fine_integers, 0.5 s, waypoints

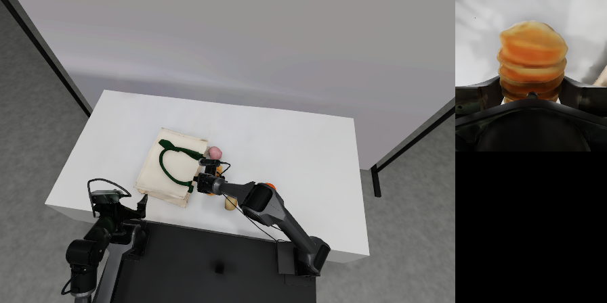R 299 67 37, 42 -4 -90, 5 100 -2, 61. L 106 305 291, 84 -5 -54, 5 100 -1, 99. Camera -138 -23 1086, 49 3 -87, 11 -99 2
29907,6737,3678,598,27022,-447,6138,10635,30532,29100,452,21351,-400,9940

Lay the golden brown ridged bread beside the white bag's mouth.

29546,6854,2500,441,27007,-363,4552,10637,30525,29104,453,21350,-405,9940
